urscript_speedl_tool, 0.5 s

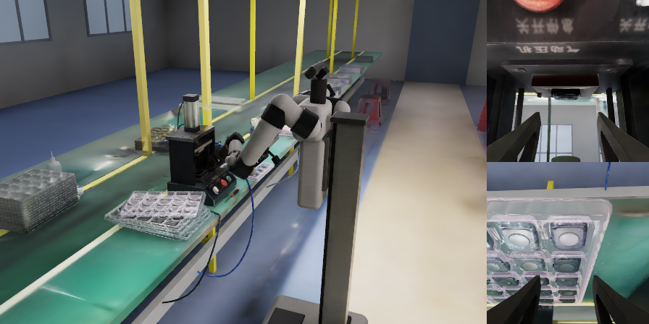R 61 799 2145, -38 91 18, -42 1 -91, 45. L -153 717 1915, -66 71 25, -36 0 -93, 50. Camera 867, 0 34 94, 100 0 0

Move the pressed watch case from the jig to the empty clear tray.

speedl(in_tool([0.003, 0.000, 0.015, 0.00, 0.00, 0.00]), a=5) # right
rq_move(130) # right
speedl(in_tool([0.001, 0.002, 0.004, -0.01, 0.01, 0.00]), a=5) # left
rq_move(115) # left
